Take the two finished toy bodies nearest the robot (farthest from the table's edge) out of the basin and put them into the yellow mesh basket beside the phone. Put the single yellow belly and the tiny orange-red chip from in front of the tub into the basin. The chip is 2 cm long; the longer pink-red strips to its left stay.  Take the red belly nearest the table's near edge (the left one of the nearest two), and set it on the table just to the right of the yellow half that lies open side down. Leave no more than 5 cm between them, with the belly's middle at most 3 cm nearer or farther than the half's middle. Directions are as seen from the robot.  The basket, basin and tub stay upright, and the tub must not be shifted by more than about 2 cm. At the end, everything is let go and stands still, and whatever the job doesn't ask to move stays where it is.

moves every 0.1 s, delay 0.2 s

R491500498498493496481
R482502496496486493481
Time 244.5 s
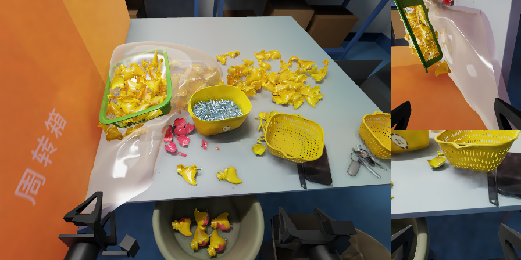C554 R569621276500538592600501500089e565608116 L445614276501532595503595468089e475608121

R479501496495482490490
R481501496495482489500
R480501496495482489500
R479500496495482490500
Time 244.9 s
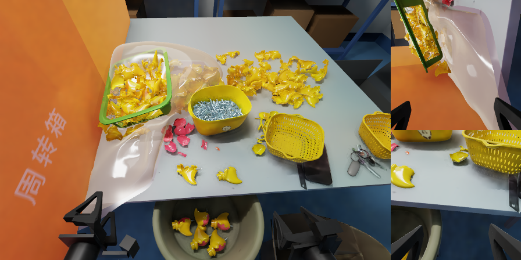C554 R561622274486543589598493519069e576607117 L445614276501532595503595468089e475608121

R481499497496482489500
R481499498496482489500
R481500498496482489500
R481499499496482489500
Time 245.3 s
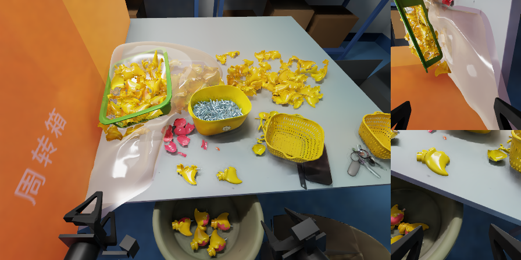C554 R551623271470552580588483544069e594605122 L445614276501532595503595468089e475608121

R481498498496482489500
R482498499496482489500
R483499500497482490500
R484500501497483490500
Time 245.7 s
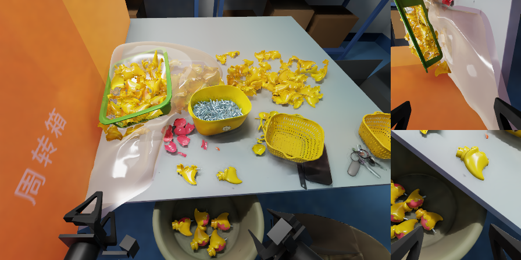C554 R541624268458562567571477566069e610603134 L445614276501532595503595468089e475608121

R485501501497483489500
R484502501496483489500
R486503502497483489500
R486505503497483489500
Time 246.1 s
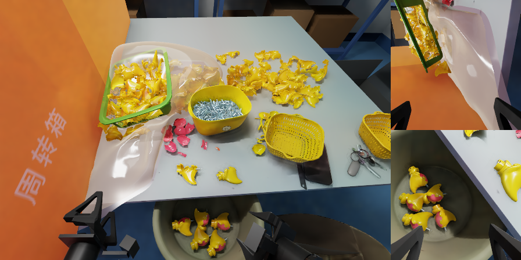C554 R531625265451571551548474584069e622599149 L445614276501532595503595468089e475608121

R487509502497482489500
R488511504497482489500
R491514504497481489500e502495542
R492517504497481489500e498496540
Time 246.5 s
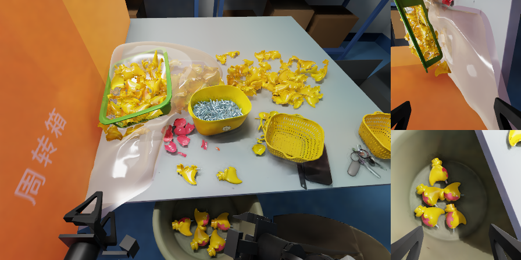C554 R524629262450580534523475594069e627596166 L445614276501532595503595468089e475608121

R497518506497483490500
R499518505497483490500
R503519506497483490500
R504519508498483490500
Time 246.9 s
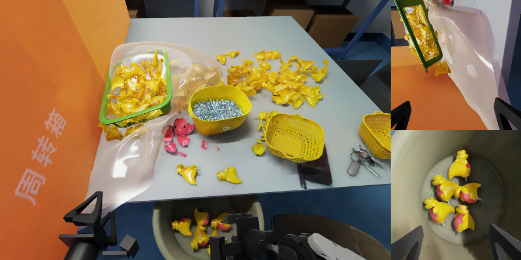C554 R521638259455588515493480598069e628594180 L445614276501532595503595468089e475608121

R504519508497484490500
R502519506497483491500
R500518507497483492500
R500519507497483491500
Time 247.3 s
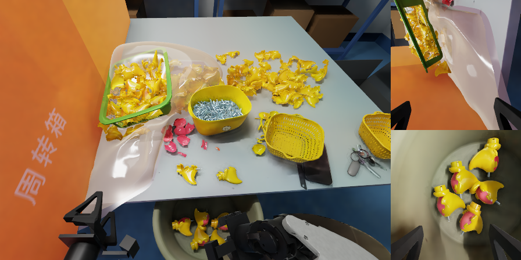C554 R522647258466594499466488593069e626591192 L445614276501532595503595468089e475608121

R500519507497485491500
R498514507497487493500
R499511506498489495500
R499505506500494497500
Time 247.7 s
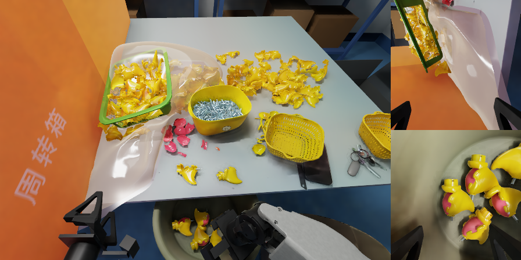C554 R523655258478597488447498584069e622591200 L445614276501532595503595468089e475608121

R499505504500498498500
R500506502500499499500
R499508501500498499500
R499508501500498498500
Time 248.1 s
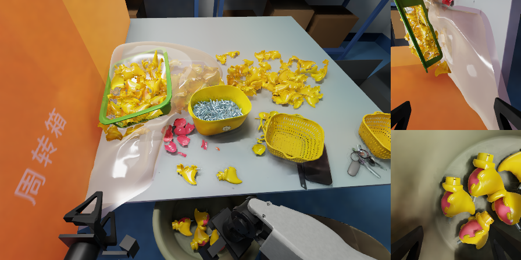C554 R523659259484597484438502579069e619591204 L445614276501532595503595468089e475608121

R499508502
R498506502500498499500
R499504503
R500501503
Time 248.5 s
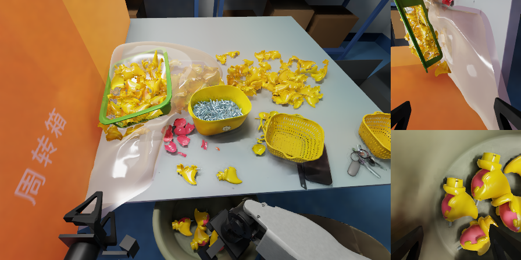C554 R523662258486598483436504577069e617592205 L445614276501532595503595468089e475608121

R500499503
R500499502
R500499502
R500500503
R500499502
hold
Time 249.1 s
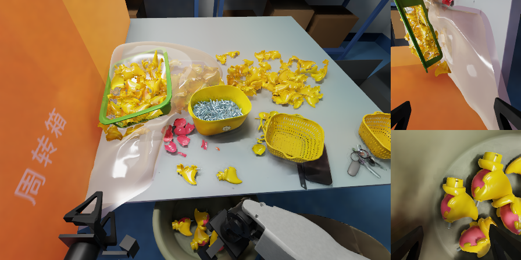C554 R523663258486598483436504576069e617592205 L445614276501532595503595468089e475608121

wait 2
R499511500500500505500
R498522499500500510500
R499530498500500510500
R501535490498500506500
